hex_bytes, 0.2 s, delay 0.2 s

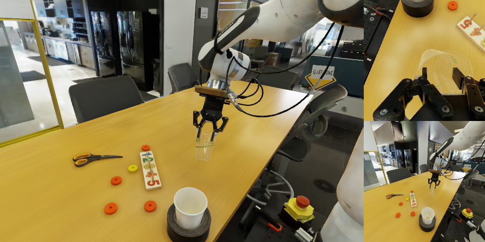R 109 382 642, -21 84 -51, -92 1 40, 51. Camera 516, 2 44 90, 100 -5 0

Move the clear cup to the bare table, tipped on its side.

73D80F7E580BA458086B9
